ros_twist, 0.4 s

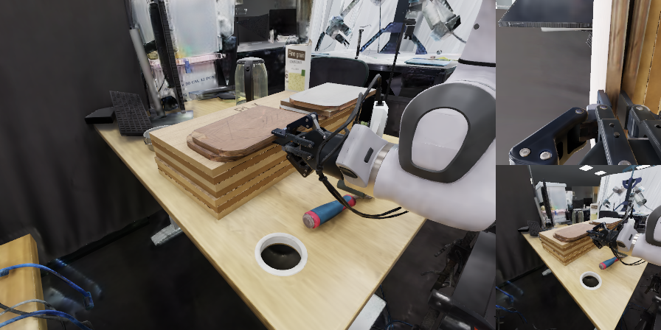R 502 183 152, 100 10 -2, -1 -3 -100, 15. Camera 164 513 357, 70 -51 -50, -61 -79 -4

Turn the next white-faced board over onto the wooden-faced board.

twist: {linear: {x: 0.000, y: 0.001, z: 0.000}, angular: {x: 0.01, y: 0.01, z: -0.01}}
gripper: {position: 0.000}
